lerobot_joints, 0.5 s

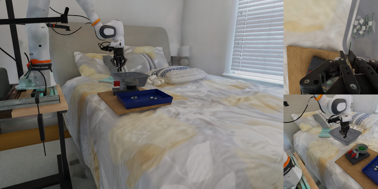R joints 14 13 -10 -137 3 150 79, 510 39 169, 2 1 -100, 97 23 2, 16. Camera 164 -1309 344, 35 90 -25, 93 -36 0
{"j1.pos": 14.2, "j2.pos": 12.7, "j3.pos": -9.7, "j4.pos": -136.5, "j5.pos": 2.6, "j6.pos": 150.1, "j7.pos": 78.9, "grip.pos": 18}

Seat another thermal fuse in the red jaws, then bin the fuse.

{"j1.pos": 15.6, "j2.pos": 25.0, "j3.pos": -5.9, "j4.pos": -119.6, "j5.pos": 3.0, "j6.pos": 143.9, "j7.pos": 73.7, "grip.pos": 33}
